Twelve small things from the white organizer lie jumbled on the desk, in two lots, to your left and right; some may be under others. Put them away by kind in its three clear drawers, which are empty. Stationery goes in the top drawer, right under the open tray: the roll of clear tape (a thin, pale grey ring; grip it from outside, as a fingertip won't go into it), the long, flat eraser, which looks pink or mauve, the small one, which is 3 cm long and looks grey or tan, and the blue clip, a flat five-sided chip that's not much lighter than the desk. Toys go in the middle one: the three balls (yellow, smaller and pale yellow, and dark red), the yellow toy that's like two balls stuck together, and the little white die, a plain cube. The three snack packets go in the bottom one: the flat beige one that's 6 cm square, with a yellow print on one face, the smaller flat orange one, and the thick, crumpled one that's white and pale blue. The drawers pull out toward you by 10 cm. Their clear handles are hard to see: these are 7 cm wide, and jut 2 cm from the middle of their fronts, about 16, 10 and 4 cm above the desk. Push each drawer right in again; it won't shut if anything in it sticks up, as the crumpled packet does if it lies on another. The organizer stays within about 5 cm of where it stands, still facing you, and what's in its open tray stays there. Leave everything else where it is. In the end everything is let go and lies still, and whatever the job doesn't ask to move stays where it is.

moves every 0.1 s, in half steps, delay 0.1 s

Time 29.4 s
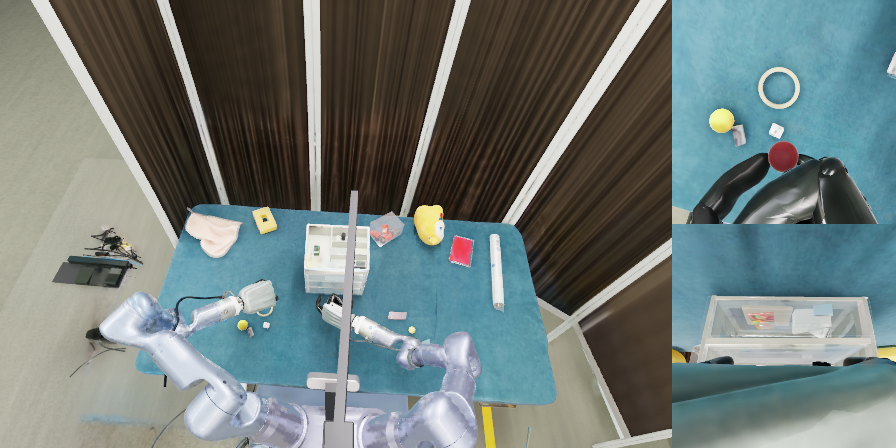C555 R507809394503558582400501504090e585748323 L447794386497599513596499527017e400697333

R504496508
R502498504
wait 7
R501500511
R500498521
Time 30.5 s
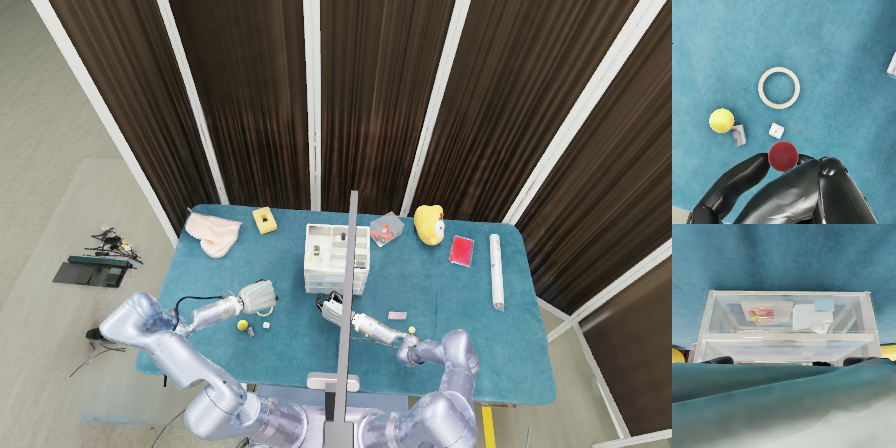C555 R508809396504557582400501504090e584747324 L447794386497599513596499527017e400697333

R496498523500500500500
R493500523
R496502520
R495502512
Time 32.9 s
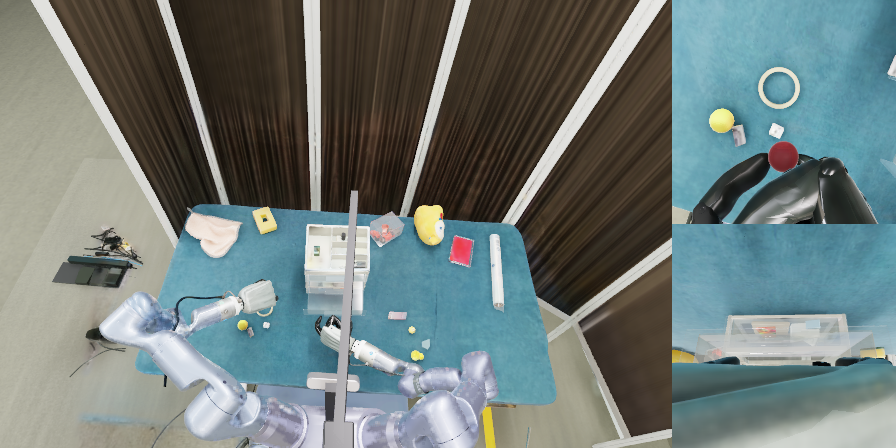C555 R507807372503557582400499505079e596750310 L447794386497599513596499527017e400697333

R560496438493504502500
R578496445487506502500
R599498476475514505491
R607500501461518509491
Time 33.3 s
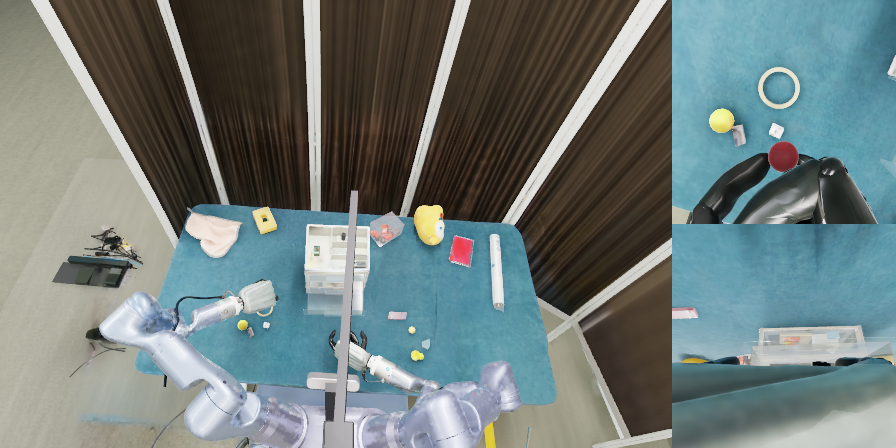C555 R520806361505564577400498508079e605744304 L447794386497599513596499527017e400697333

R618498521457522511488
R619496527455524509491
R617496528455524509490
R617496528455522509492
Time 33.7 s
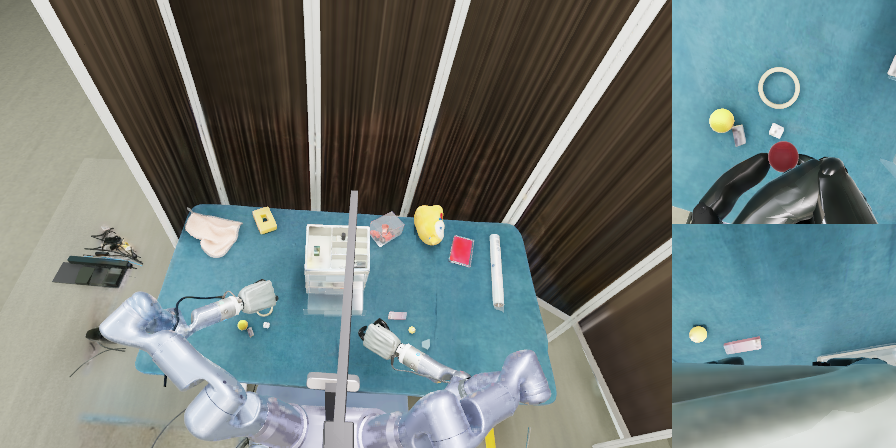C555 R543807364508587549404494526065e613726306 L447794386497599513596499527017e400697333

R622498530455522507489
R622496532455522507492
R612496529461518506492
R605496528468514504495
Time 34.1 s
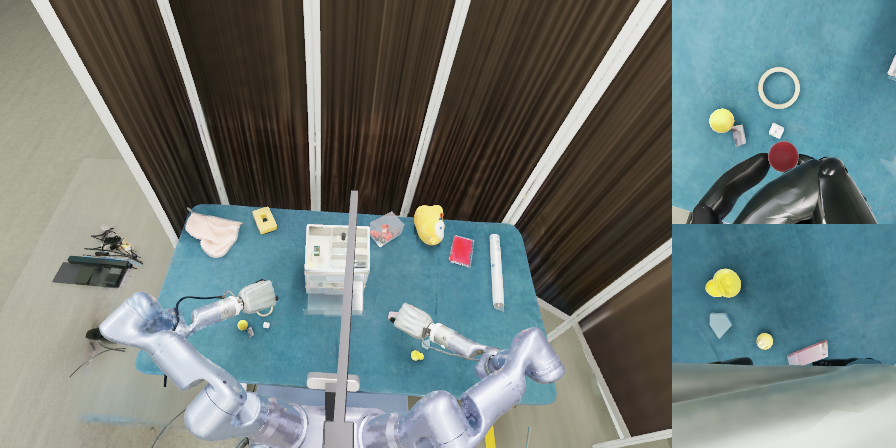C555 R568807370504599513411498545049e613710312 L447794386497599513596499527017e400697333

R577498518479508503500
R556498514490502499500
R521502502
R503502500
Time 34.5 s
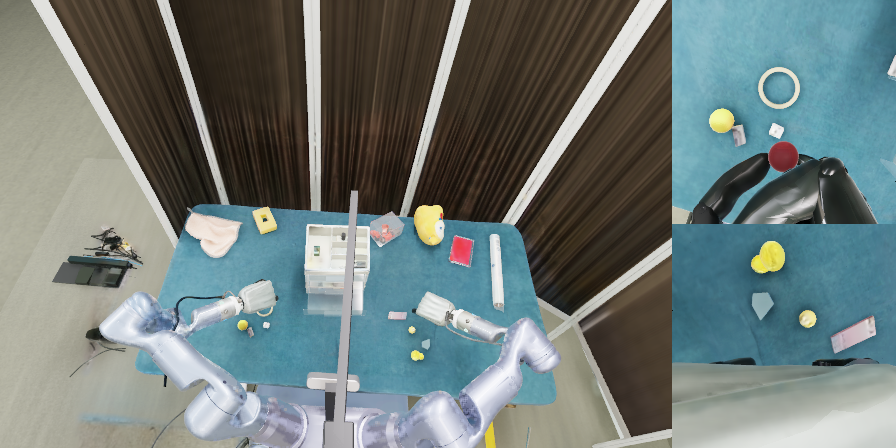C555 R583806374503600499414503551045e610706316 L447794386497599513596499527017e400697333

R495502496
R497502497
R497502497
R498504496
R500504497
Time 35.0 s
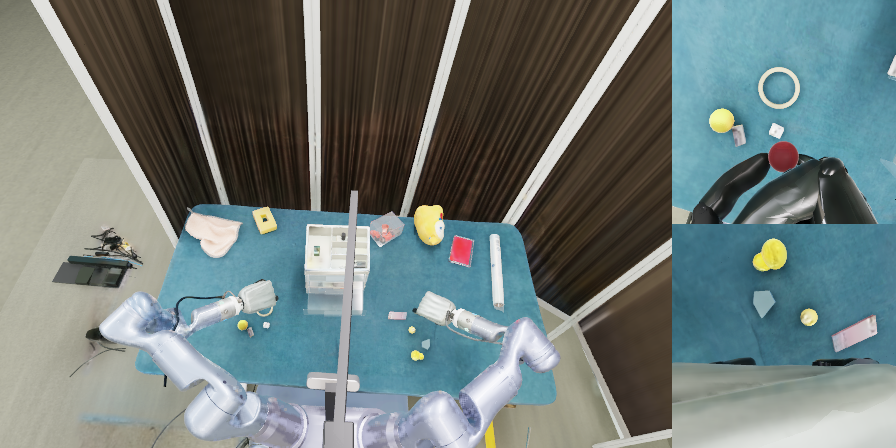C555 R583806374502600499414503550045e610707316 L447794386497599513596499527017e400697333

hold
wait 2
R489522501 L533504504503504500500
R476544501 L565508510506508500500
R463566500 L603510511505514497500
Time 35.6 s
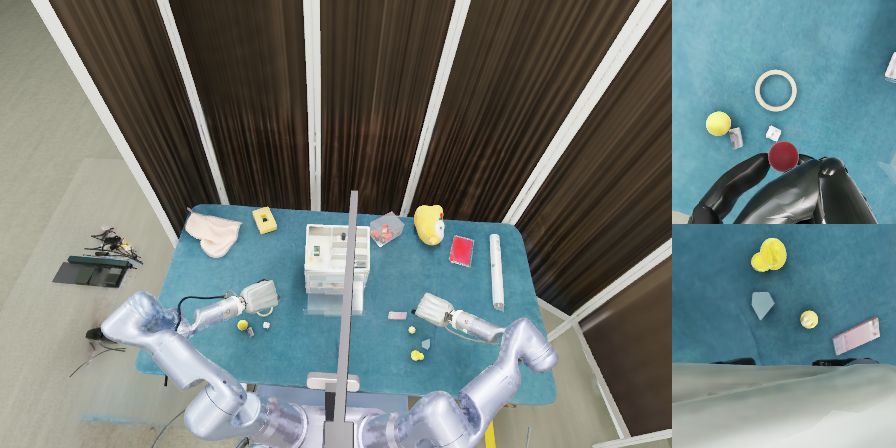C555 R581809373503600499413503550045e610710316 L451795387497599515597499525017e401698335

R461576503 L620512513507516498500
R467576501 L633510507508518499500
R476570501 L634508503508518499500
R489554501 L629506499507516498500
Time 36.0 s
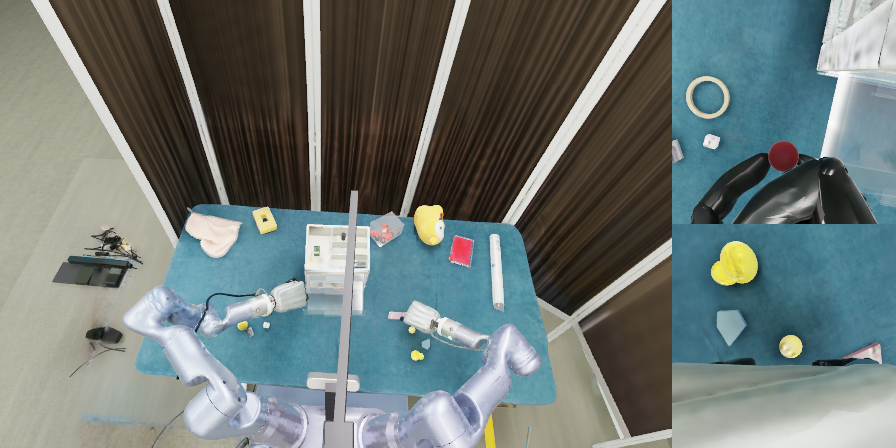C555 R575826374503600498414504550045e607724318 L478797390499597524599498512017e409706342

R492542501 L626506497504514498500
R497526500 L608512499503510500500
R497518497 L592518502501506498500
R498508499500502500482 L559532505
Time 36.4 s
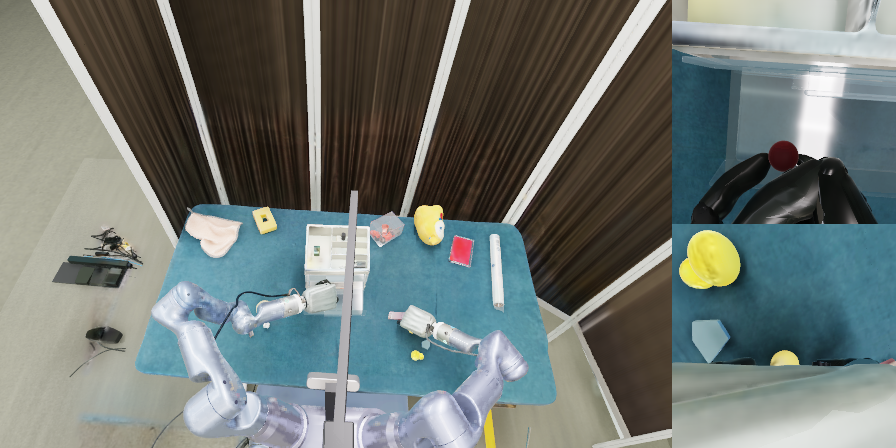C555 R574833374503600498414503550045e604731317 L500799390501596527600498505017e418714348

R498504499500502500482 L538540508
R499500502499500502480 L517544511
R502496504500500500486 L508544509
R497498500500500500494 L504534508
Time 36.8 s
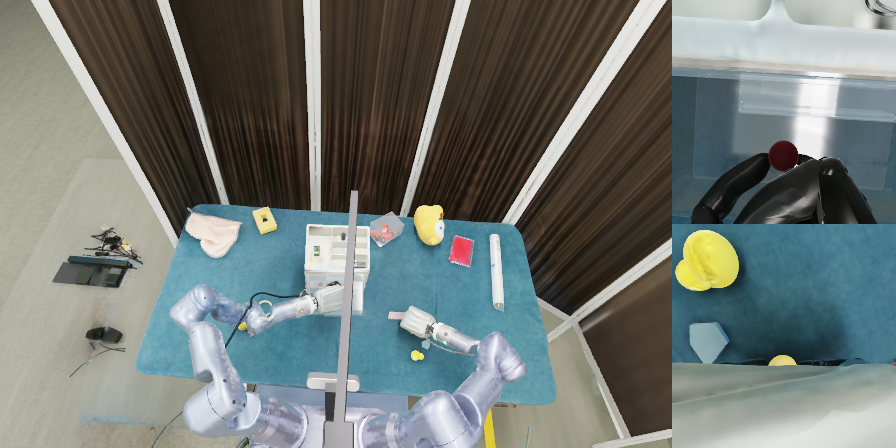C555 R574833373503600498414504551019e604732317 L504807393501597526600497505017e423720349

R499498502500500500495 L506524505
R502480504502500501495 L506512502500502500517
R500462503502500501504 L503504500500502500517
R499436507503498500500 L503498497501500498508
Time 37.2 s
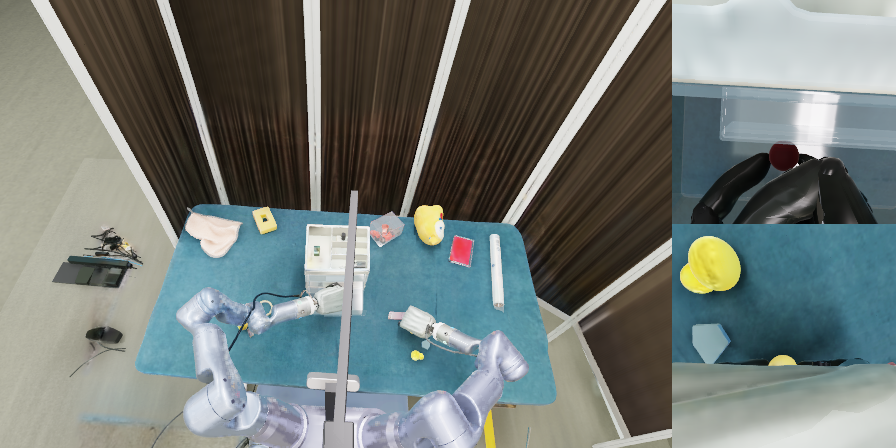C555 R574831373502600498414503550019e605729318 L504811394501597526600498505021e426724349

R497418510 L503496497
R492398522510490498500 L501482493
R487388531514484496500 L501466490
R477388533515480497500 L487448484
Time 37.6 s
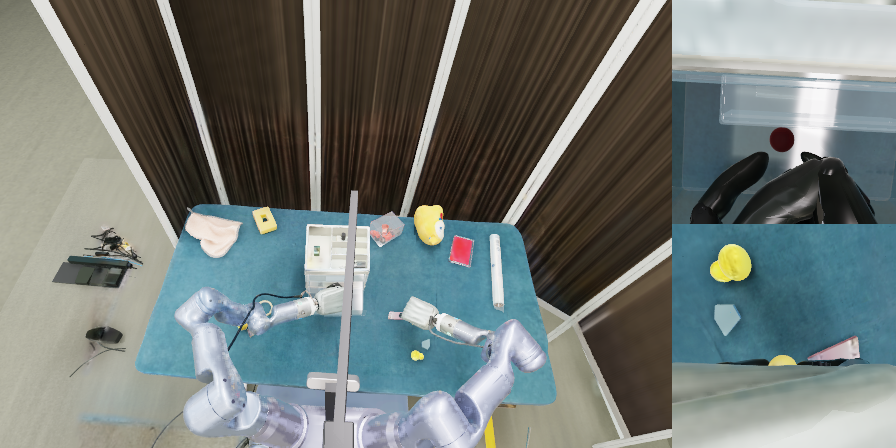C555 R572814376503600502411502546019e608714319 L505808393501596527600497504024e424722349

R470394535517478499500 L475440477
R469428524511484499500 L438452477494492500513
R471458515506490500500 L409466478492488501513
R485484503 L378484486489480501519
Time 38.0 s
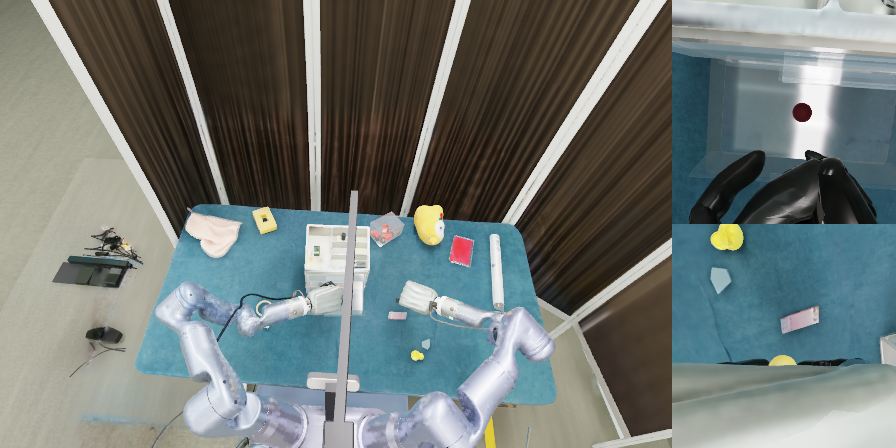C555 R567796382503599512406499535019e606701320 L497798388501597524600497507031e416712346

R496494502 L366496489487474500515
L361514487486470501511
L365524483484470500507
L370542477483472499505
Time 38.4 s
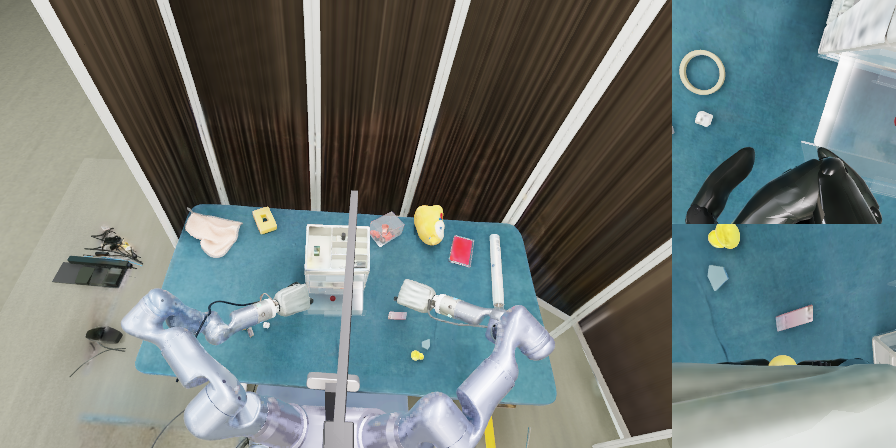C555 R566794382503599512406499534019e606700321 L470798385498599514597498526046e404705338

L373554474484472500500
L383558472486474501500
L391556471487476500500
L423542477492486501500
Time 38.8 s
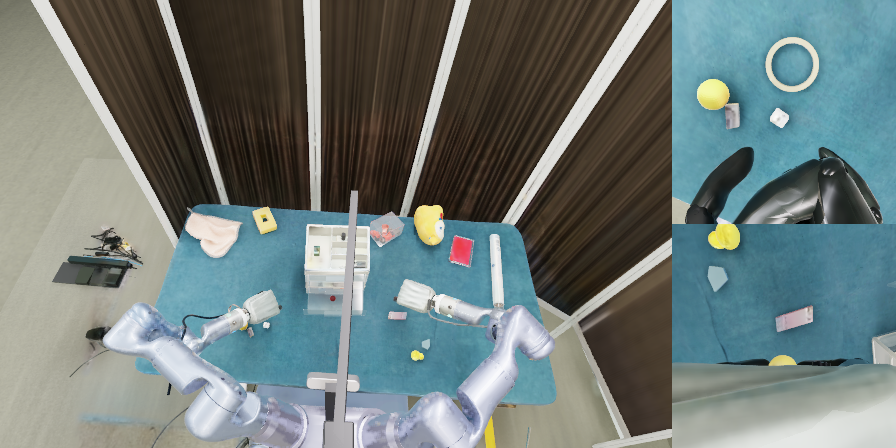C555 R566794382503599512406499534019e606700321 L445809380497600502590502545047e397707331

L447530482494492500500
L478514492
L491506495
hold
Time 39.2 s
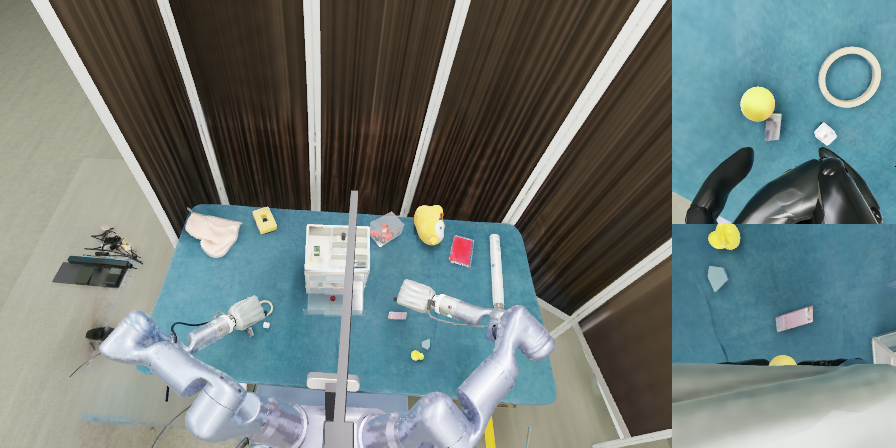C555 R566794382503599512406499534019e606700321 L435814377497600498587504550047e395710328

hold
hold
R469504505506496500500 L480516499
R438508511510490501500 L460532500
R402512514512484505500 L456552499
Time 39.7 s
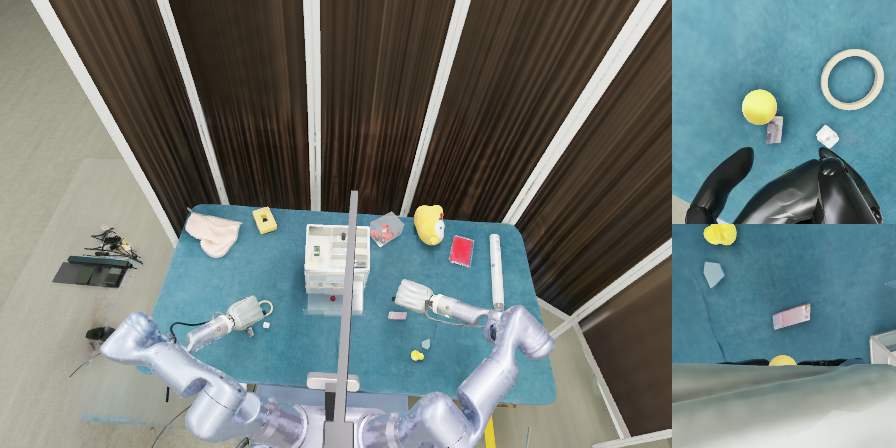C555 R560795383503599516405498530019e605702322 L431817377497600498587503550047e395714328

R388514518515482504500 L466560500
R373512513515482504500 L484558497
R373510511516482503500 L497550497
R377508509515482504500 L505536497
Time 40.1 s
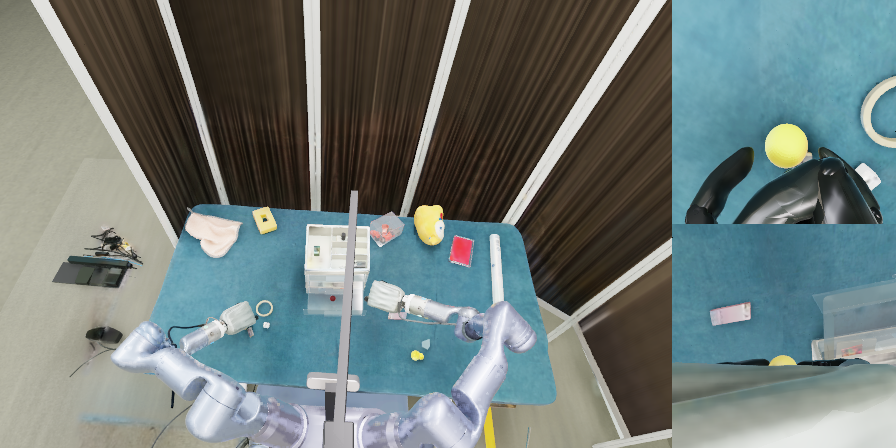C555 R539797386500596527402495519019e600708327 L426827378497600498587504550047e397723327

R383508506512484505500 L503524497
R403512510509490502500 L501512498501502498485
R420518511504494501500 L501506498500502500485
R449530514 L501500498500500500480
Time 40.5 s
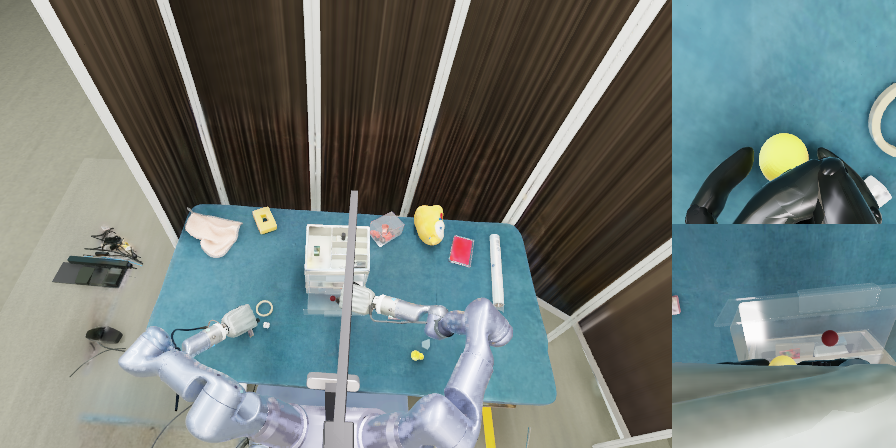C555 R518799388495594535401492508019e593716332 L427831377497600498587503549041e398728326

R468540513 L502498501500500500486
R488544514 L497498503502500501494
R495544509 L497498503502500501494
R498532506 L499484502500498500494
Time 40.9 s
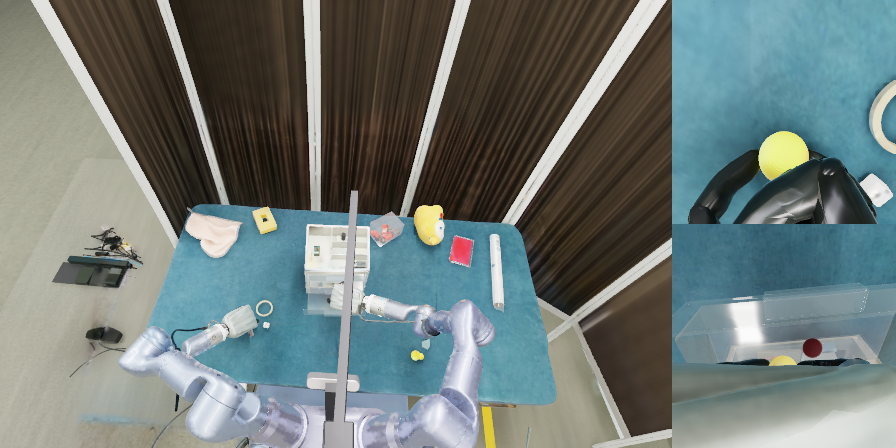C555 R513807392495594535401492508019e587724335 L427831377497600498587503549031e398727326

R496524502 L499470502500498500504
R496514502500500500518 L500450506
R498508499500500500517 L504436508502502501500
R498500499500500500508 L518422515507508501500
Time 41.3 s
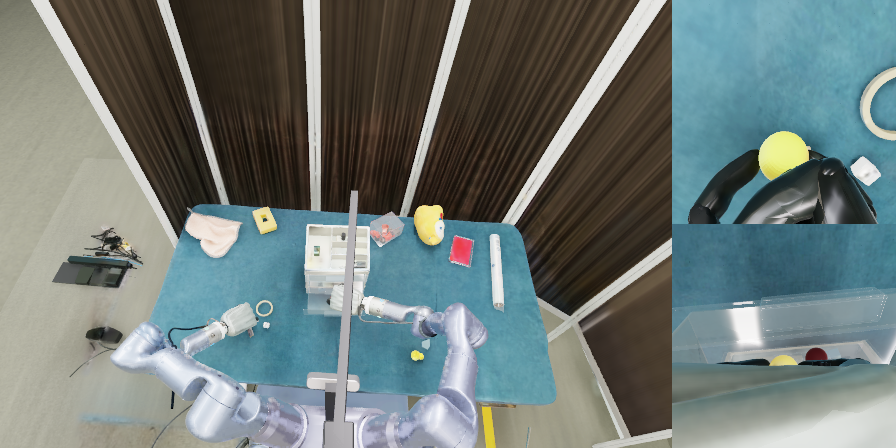C555 R512811392495594535401492508023e584727335 L428824377497600498587503549031e396720327

R500498497500500500505 L532416521509514502500
R501482493 L551412527512520502500
R501468490 L561410533514524502500
R509450484 L564422530513522500500
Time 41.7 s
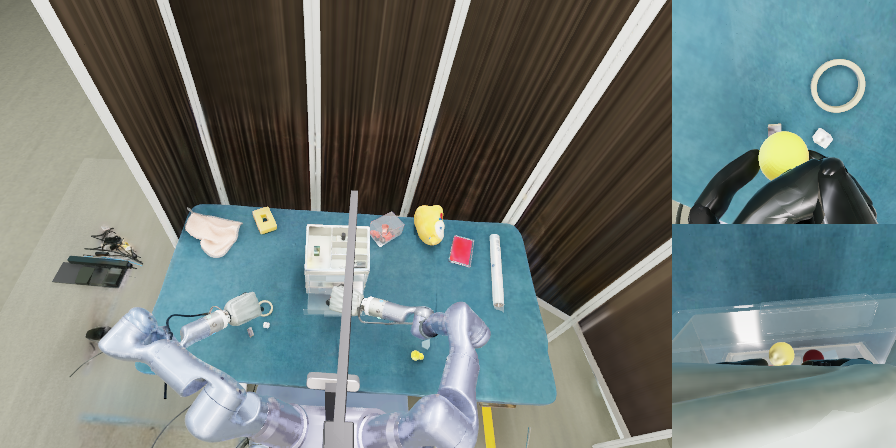C555 R512809391495594535401492507026e586725334 L435807381497600505592501540031e396706329

R519442474 L560432528513520500500
R548450475496512502509 L548456517509514502500
R570466473495520503509 L538472511506508502500
R592484478489536504513 L517488504
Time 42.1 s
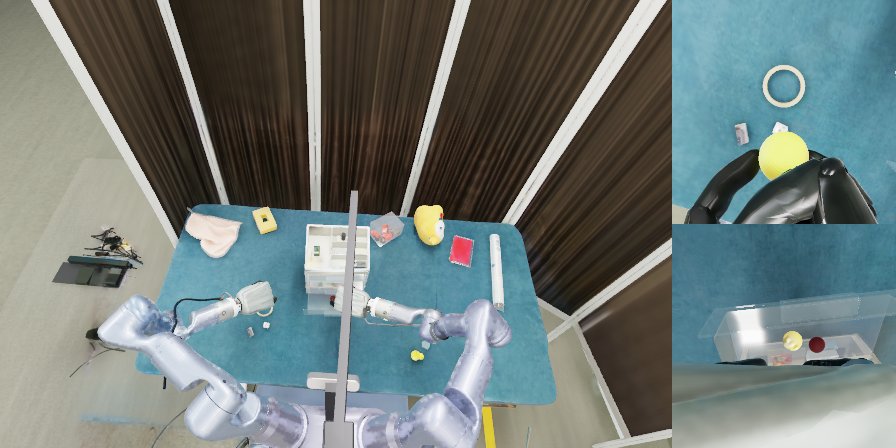C555 R518798385496594534401491511030e596717330 L446795385497599512596499528031e399698332

R601494483485548506511 L505496504
R604504483482554509512 L500500503
R599510479482556509510
R583526463479556509507
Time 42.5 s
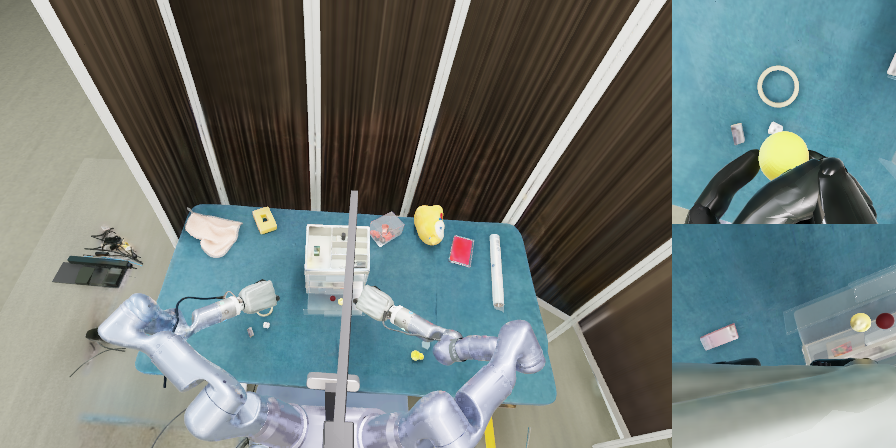C555 R540797381504597525412491547043e610718315 L448794386497599513596499528031e399697332

R571540450480556512500
R556552437480556512500
R551560430481558510500
R546564427481558510500
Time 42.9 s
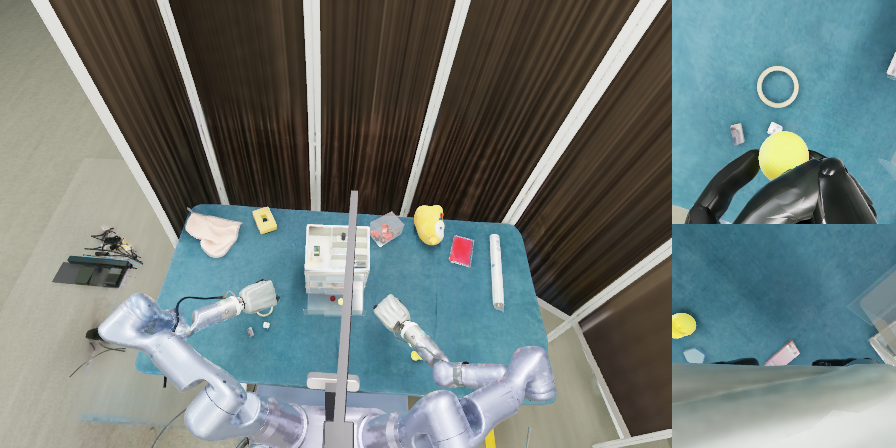C555 R551805371506599514434493575044e614725304 L448794386497599513596499528031e399697333

R548564428481556510500
R544560432484550510500
R544556435486544507500
R534544450490528502500e489534467
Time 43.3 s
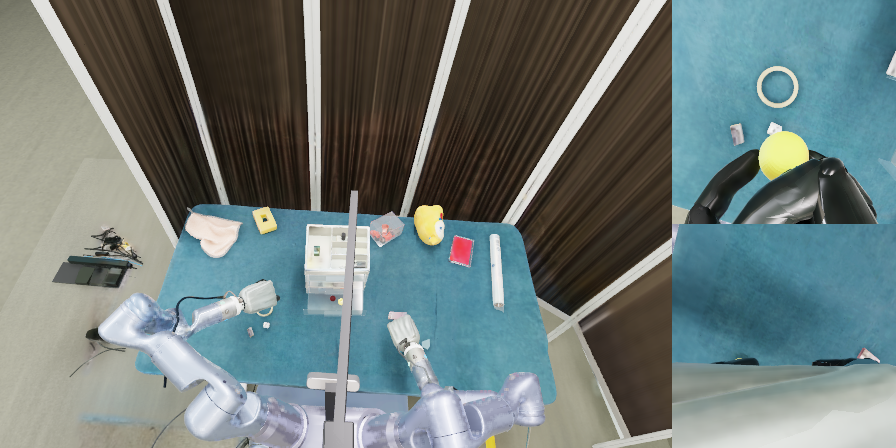C555 R561817358502600501466500594044e612739294 L448794386497599513596499528031e399697333

R525534464494516500500e494518479
R513516482499508502500
R505506491
hold
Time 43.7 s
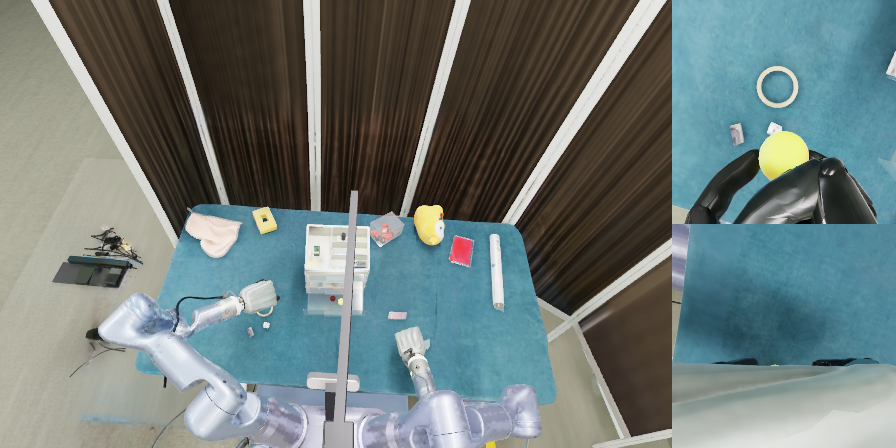C555 R565822352500600497476503597044e611743290 L448794386497599513596499528031e399697333

hold
hold
R513498498498514499500 L533502507505500504500
R524496497498528499500 L569504514509500505500
R531496497502538501500 L609504514510502506500
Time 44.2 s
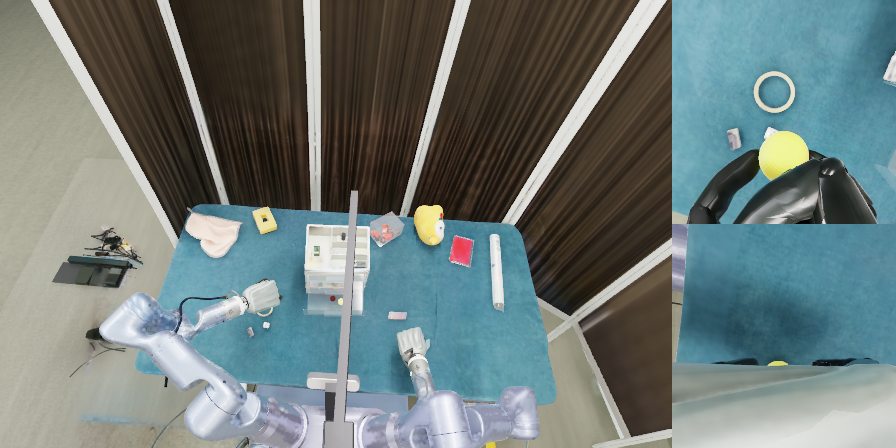C555 R567822351501600497483503598044e610745289 L452795387494598517596501527031e400699334

R537500497502544501500 L622508517512500510500
R530518499499534502500 L635508507509500508500
R518534500499524502500 L635510501506500505500
R510540498500512500500 L623514500504500501500
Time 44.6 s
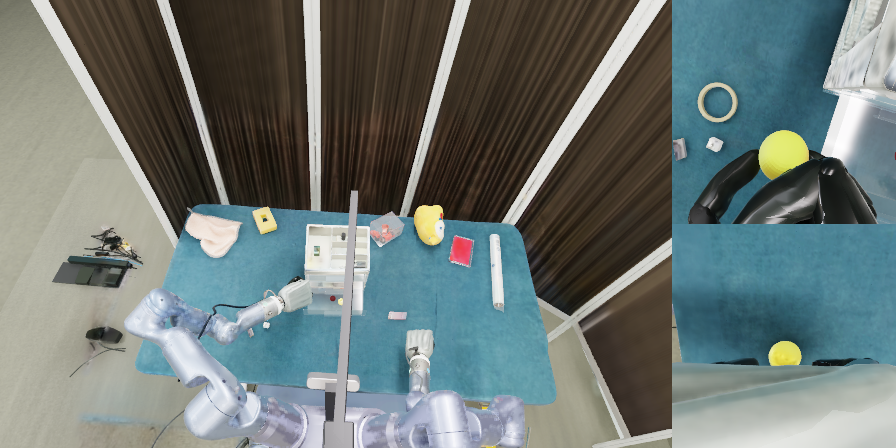C555 R573824351500600497508503600044e604752286 L476795391486595528596507526031e407707341

R501542498 L608516502504498501500
R498532499 L571528505
R497520500 L548538509
R499510502500498500486 L517546514
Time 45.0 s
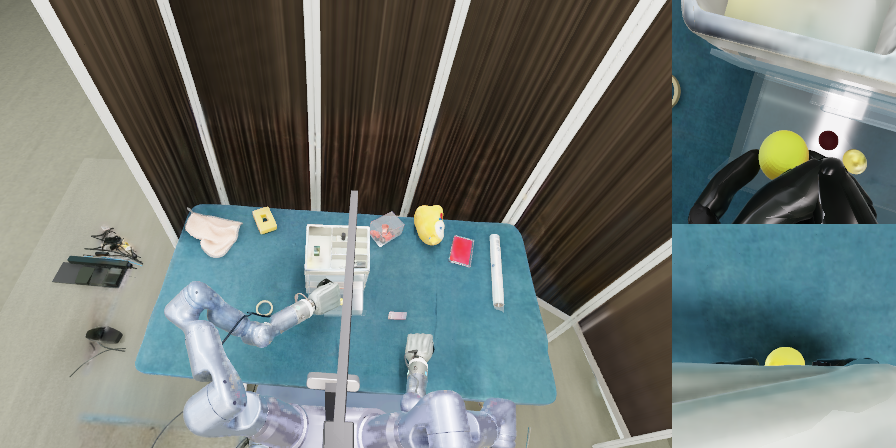C555 R574831351500600497512503599044e601756285 L495800392485594531596507527031e422717349

R498504499500498500486 L507548511
R497500500500500500479 L498540506
R500498500500500500485 L496530502
L496516502500500500517
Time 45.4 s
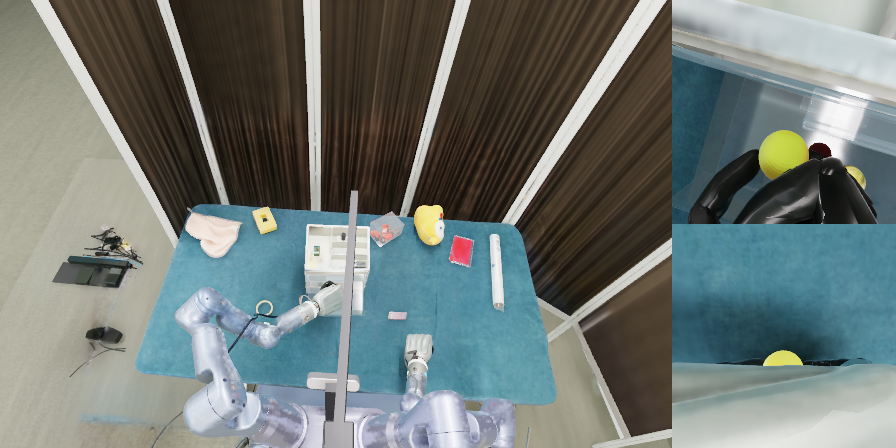C555 R574832351500600497511503599026e601756285 L497808394485594531596507527031e425723349

L496508502500500500517
R502484501 L497502500500500500508
R502466501500500500506 L496500499
R502446504500498500500e521476515 L495484493
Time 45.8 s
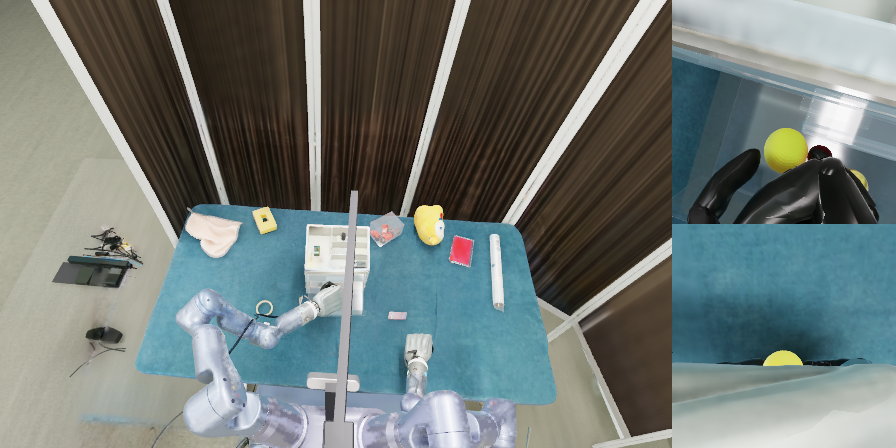C555 R573830351499600497511503599026e602755285 L498809394485594531596507527037e425724349

R502434507500494500500e529468519 L495468490
R500438518503480497500 L484452484
R501446527504470495500 L473442477
R497456534504456495500 L444454476497486497500
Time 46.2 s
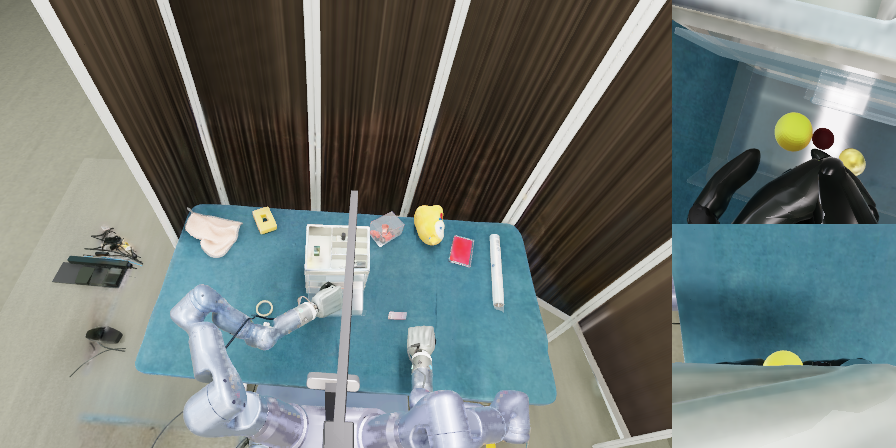C555 R573818353500600498501502600026e608746289 L496802390485594531596507526037e422719349

R495464540504448495500 L419470478494476495500
R496468541504446493500 L402488485492462491495
R495468543505446494500 L396498490491450489495
R495466543505446494500 L401516490489446488500
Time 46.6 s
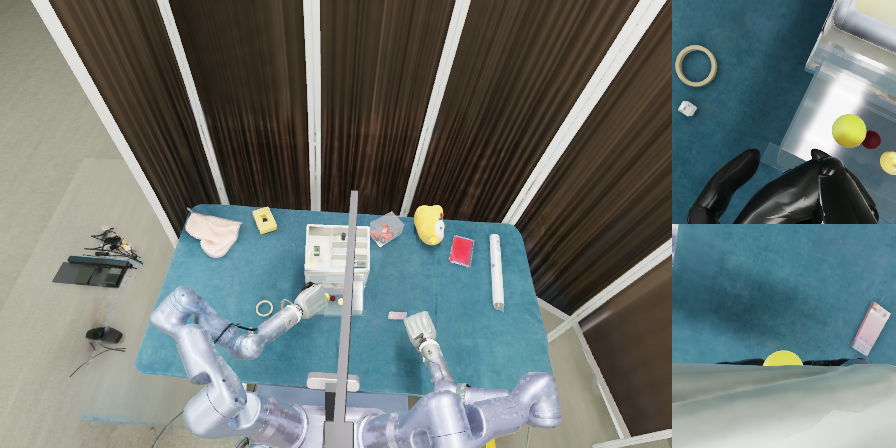C555 R571810361502600501466499594026e617727293 L481796386485596523590503544037e414716345

R497464544505444491500e509418518 L413528489489446485500
R497466544506444490500 L425552484489446485500
R499466544508444488500 L432568482489446485500
R499466544508442488500 L437580478487446484500
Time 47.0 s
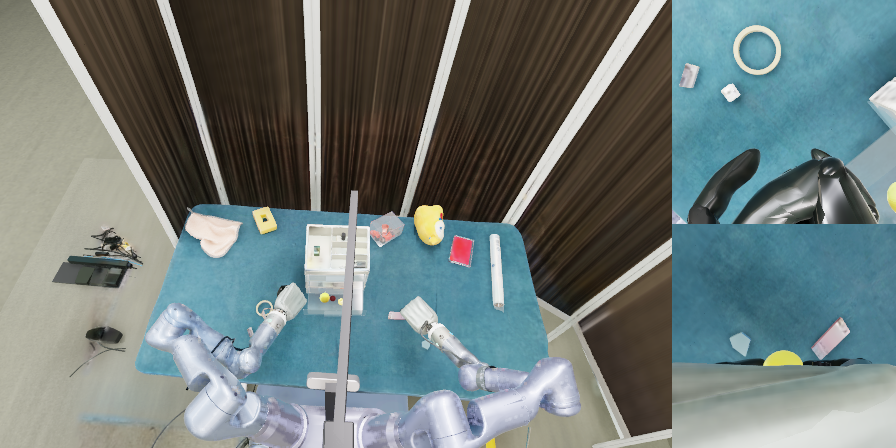C555 R570803370501600505434497575026e618712298 L464804384488599510567500575037e409727338

R500466547512440486500 L437580481488446487500
R491468542510446488500 L443576481489450488500
R483472535506452492500 L445570482491456489500
R478480523505466497500 L456554487494472495500
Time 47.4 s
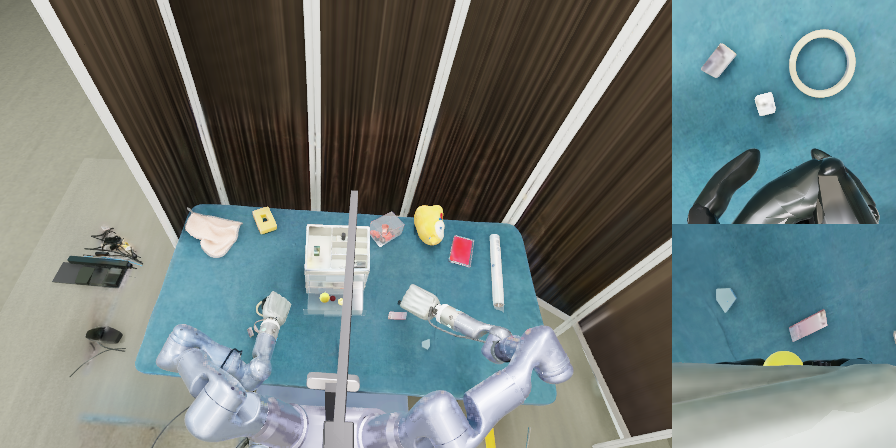C555 R569797379504599510411499546026e613703310 L452820380497600499536502593037e411740331

R476490513505478497500 L467540490497484497500
R482498503500490500500 L484520494500492497500
R494498500 L493508496
hold
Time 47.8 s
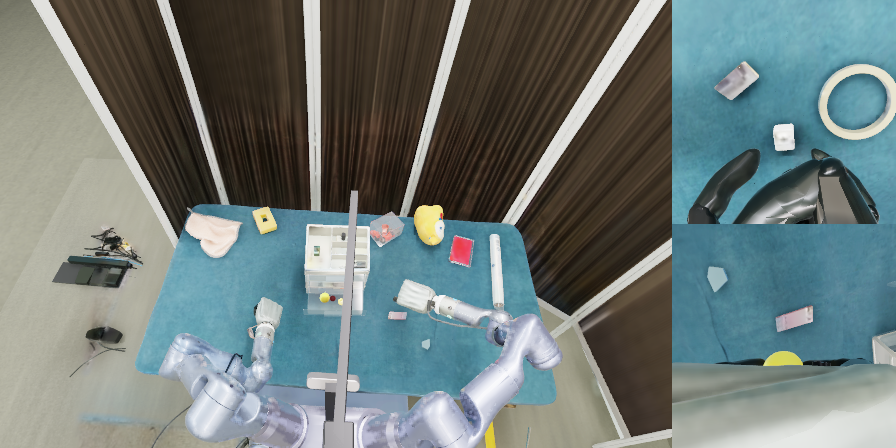C555 R566794382504599513406499534026e610702316 L447826378500600497525503597037e411745327

L496500499
L496500499
L496500499
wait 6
R462504502507510504500 L500512500
R426508503515520507500 L500526500
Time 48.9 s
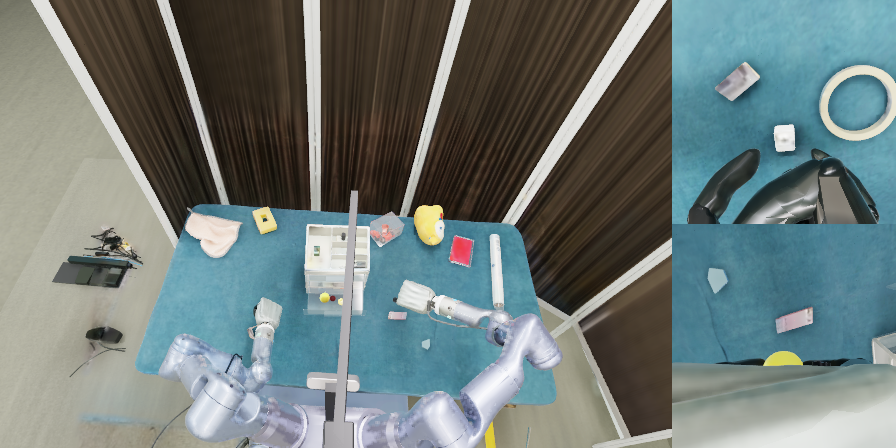C555 R564795382504599515406499535026e610704315 L447827378500600497525503597037e412745327

R391512499517532517500 L503532497
R430510499508524512500 L504520495
R430514493503524515500 L504518498
R445506506511520509500 L504514498
